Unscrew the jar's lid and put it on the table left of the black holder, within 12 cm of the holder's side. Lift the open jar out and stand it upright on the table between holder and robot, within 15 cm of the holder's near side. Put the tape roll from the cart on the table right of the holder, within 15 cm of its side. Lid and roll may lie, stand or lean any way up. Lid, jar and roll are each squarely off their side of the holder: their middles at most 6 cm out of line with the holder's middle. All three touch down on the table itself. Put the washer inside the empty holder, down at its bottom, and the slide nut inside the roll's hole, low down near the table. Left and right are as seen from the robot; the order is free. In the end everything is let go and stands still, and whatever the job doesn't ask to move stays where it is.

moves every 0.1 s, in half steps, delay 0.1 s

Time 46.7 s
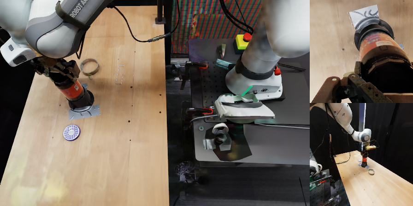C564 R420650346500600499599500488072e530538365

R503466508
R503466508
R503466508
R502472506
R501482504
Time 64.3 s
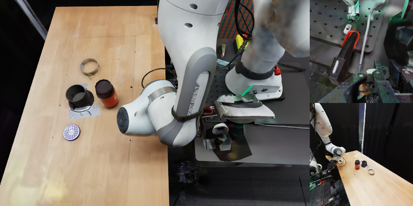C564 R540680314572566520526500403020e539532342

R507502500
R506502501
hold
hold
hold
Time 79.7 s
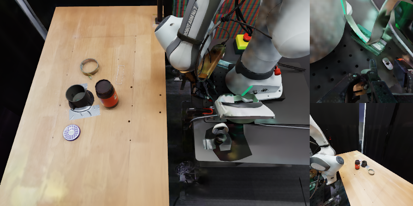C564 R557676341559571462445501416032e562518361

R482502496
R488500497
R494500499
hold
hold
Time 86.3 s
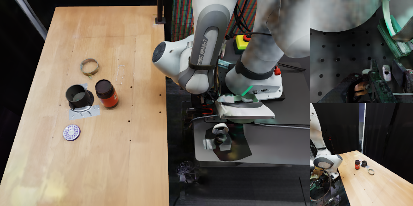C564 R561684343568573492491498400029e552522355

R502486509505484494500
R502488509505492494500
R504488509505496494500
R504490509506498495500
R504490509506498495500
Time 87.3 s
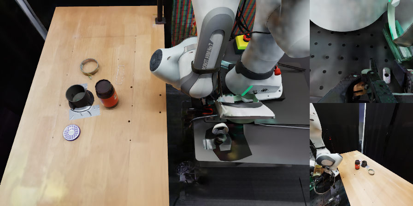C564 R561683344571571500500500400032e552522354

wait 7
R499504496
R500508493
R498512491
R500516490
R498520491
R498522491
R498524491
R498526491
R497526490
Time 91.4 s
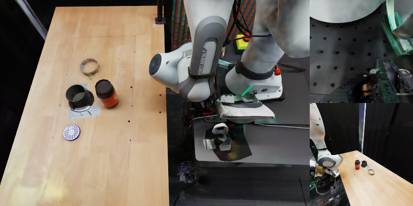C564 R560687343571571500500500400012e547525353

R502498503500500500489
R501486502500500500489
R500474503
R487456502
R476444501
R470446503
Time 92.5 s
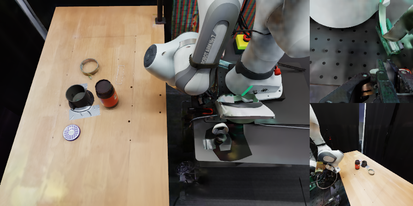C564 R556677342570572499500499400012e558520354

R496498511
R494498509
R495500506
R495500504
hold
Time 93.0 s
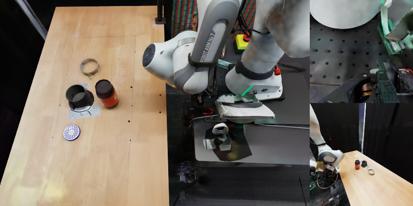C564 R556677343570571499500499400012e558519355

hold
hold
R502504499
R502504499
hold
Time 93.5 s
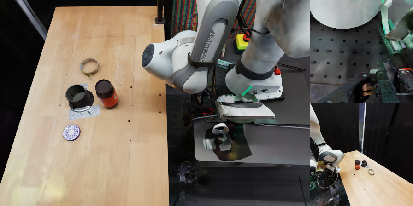C564 R555676343570571500500500400012e558520355

hold
hold
hold
hold
hold
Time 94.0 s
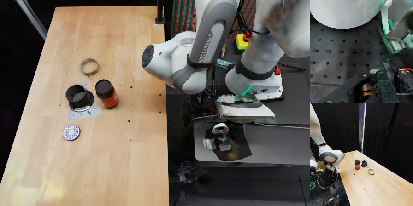C564 R555677343571571500500500400012e557520355

hold
R487484500
R474466502
R448432504
R428402507
R410380510
R404370512
R408384517499500506490
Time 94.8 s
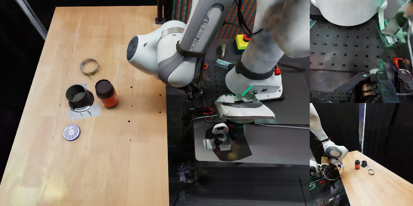C564 R544665343572570500500500400012e562518356

R413404518500500507490
R418432521499500508490
R420450523499500508490
R420468527499500508490
R417478530497500510490
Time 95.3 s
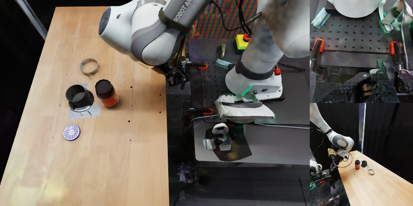C564 R527650348567574500500501400012e567516358

R413488531497498510490
R411496532497496510490
R410500530496496511490
R408504531496496511490
R406506531494496512490
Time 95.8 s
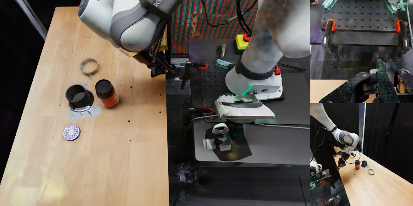C564 R511647354561579501498502400012e564517359

R401508532494496512490
R400510530495494514490
R398510531495494514490
R397510530496494515490
R397510530495494516490
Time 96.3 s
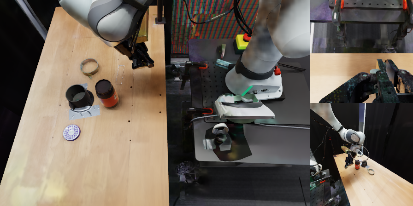C564 R495647361555584501498502400012e556520361

R397510530495494516490
R397510530495494514490
R397510530496494515490
R397510530496494515490
R396510531496494515490
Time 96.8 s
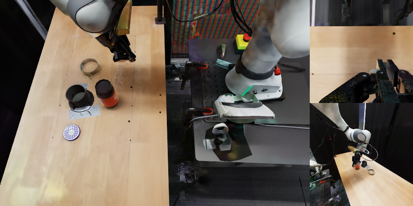C564 R478647368547588500497502400012e549523362

R396510531496494515490
R394510529496494515490
R394510529496492515490
R393510528496492515490
R392510529496492515490
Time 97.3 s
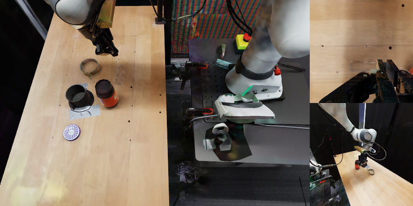C564 R461648375539592500497501400012e542528364

R392510529498494517490
R392510529498494517490
R390510527498494517490
R390510527496492515490
R391520525495492516490
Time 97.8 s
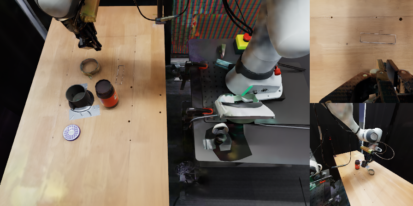C564 R445648382531595501497502400012e534535366

R391530525495492516490
R405554517495494514490
R417572510494494512490
R439590498494494509490
R453598490493494508490
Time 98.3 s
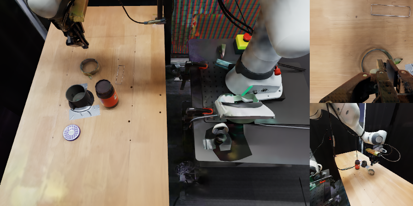C564 R431654389524597502498502400012e526543369

R466598485495494506490
R472596483494494505490
R477588482494494505490
R478578481494494505490
R478564481494494505490
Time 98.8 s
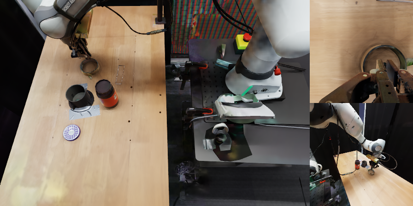C564 R429670389523597502498502400012e520552370

R478554481494494505490
R478542481495496506490
R478536481495496506490
R481530482494496505490
R481526482494496505490
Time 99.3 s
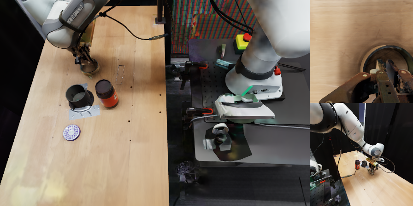C564 R428681389523597502498503400012e517557370

R481524482494496505490
R481524482495496506490
R481526482495496506490
R481522482494496505490
R484516482494496505490
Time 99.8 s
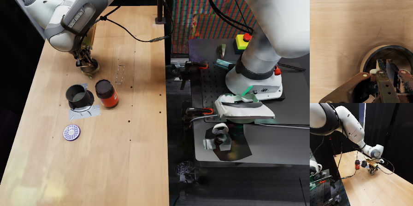C564 R428684389523597502498503400012e516559370

R484510482494496505490
R482506483494496505490
R482504483494496505490
R484504482494496505514
R486506485495496504511
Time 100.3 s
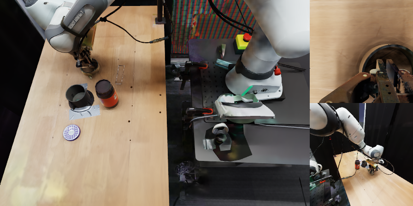C564 R427685389523597501498501400012e516560370

R490506487497496502510
R494504492
R498502494
hold
hold
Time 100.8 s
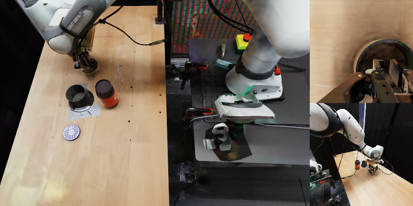C564 R426686387521598499500499400022e515561370

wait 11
R501480502
R501462502
R498428494498500504509
R500398487498500507509
R502388473494500509521
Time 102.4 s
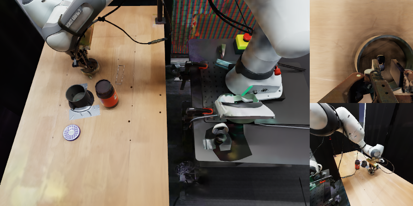C564 R424682387519598500500500400028e516559370

R510390463491500512515
R515404454490500513527
R516416451488500514518
R513424450488500517532
R510428453489500518524
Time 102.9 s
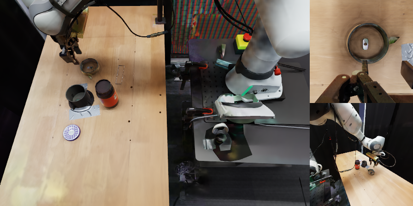C564 R420664382509599495499495400058e523548368

R512436459489500516525
R512442463491498514515
R516462475494498509507
R518478484496498505500
R518492491
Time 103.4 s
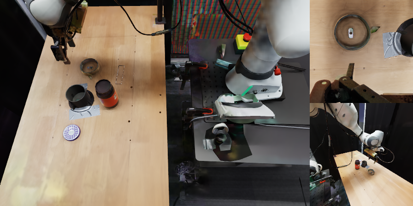C564 R419653376500600491500491400088e529540367

R517498492
R514500492
R512498493
R511496494
R508494497
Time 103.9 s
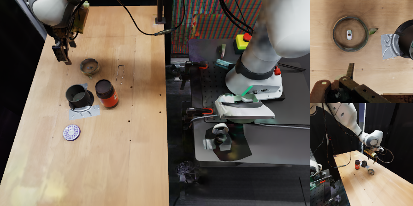C564 R420653375500600490500490400088e530539368

R504494499
hold
hold
hold
R497504500
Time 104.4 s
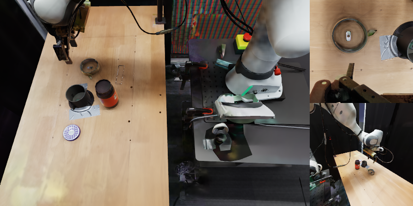C564 R421652375499599490500490401088e531538368

R497504500
hold
hold
hold
hold
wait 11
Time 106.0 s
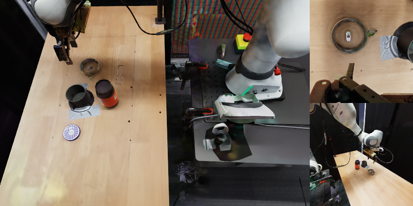C564 R421653375499599490500490401088e531538368

done
